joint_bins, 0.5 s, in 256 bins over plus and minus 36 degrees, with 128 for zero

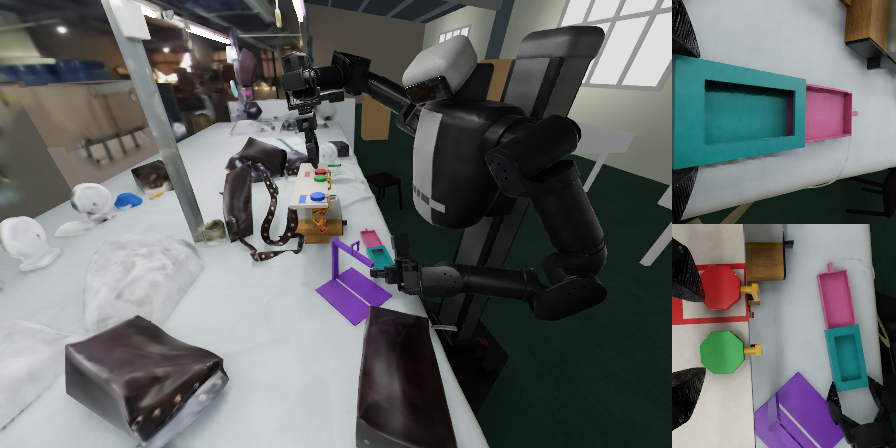R joints 54 -132 -65 -95 -31 -37 94, 394 -193 387, -16 4 -99, 20 98 0, 53. L joints 26 22 -23 -118 -25 9 -61, 168 -36 9, -3 -82 -57, -100 4 0, 79. Camera 482 658 662, -15 -84 -52, -98 18 -1

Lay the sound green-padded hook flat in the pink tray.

132 124 122 127 129 129 130 149 128 128 128 128 128 128 128 194
